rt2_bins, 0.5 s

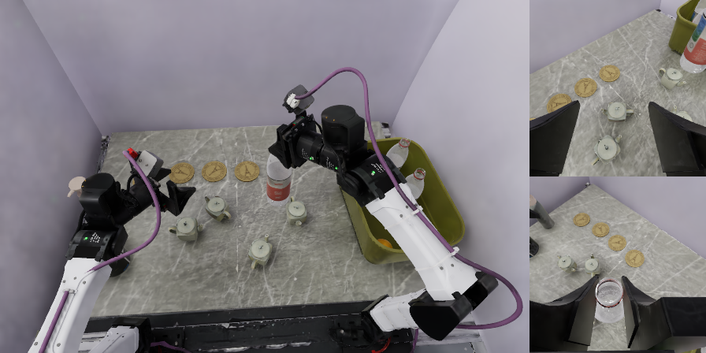R 341 -63 410, 70 65 -30, 68 -73 -1, 28. L 320 179 317, 75 -64 -17, -65 -76 0, 85. Camera -124 -5 955, 57 -4 -82, -6 -100 0

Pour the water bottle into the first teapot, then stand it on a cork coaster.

0 139 163 125 129 127 150 189 127 98 131 123 119 104 0
